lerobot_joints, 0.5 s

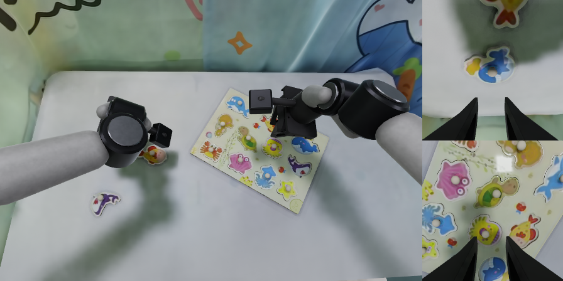R joints -42 56 -47 -97 -2 26 -67, 482 -235 97, 3 26 -97, 100 -9 1, 28. L joints -60 19 -83 -81 -34 53 -79, 487 132 63, 8 42 -90, -98 18 0, 27. Camera 251 -48 607, 37 -7 -93, -5 -100 6
{"right_j1.pos": -42.2, "right_j2.pos": 55.8, "right_j3.pos": -46.9, "right_j4.pos": -97.4, "right_j5.pos": -1.6, "right_j6.pos": 25.6, "right_j7.pos": -66.8, "right_grip.pos": 31, "left_j1.pos": -60.0, "left_j2.pos": 19.4, "left_j3.pos": -82.6, "left_j4.pos": -80.6, "left_j5.pos": -33.9, "left_j6.pos": 52.8, "left_j7.pos": -79.2, "left_grip.pos": 30}

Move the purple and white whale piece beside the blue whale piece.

{"right_j1.pos": -42.2, "right_j2.pos": 55.8, "right_j3.pos": -46.9, "right_j4.pos": -97.4, "right_j5.pos": -1.6, "right_j6.pos": 25.6, "right_j7.pos": -66.8, "right_grip.pos": 32, "left_j1.pos": -61.7, "left_j2.pos": 20.3, "left_j3.pos": -82.8, "left_j4.pos": -81.5, "left_j5.pos": -33.1, "left_j6.pos": 52.9, "left_j7.pos": -80.5, "left_grip.pos": 31}
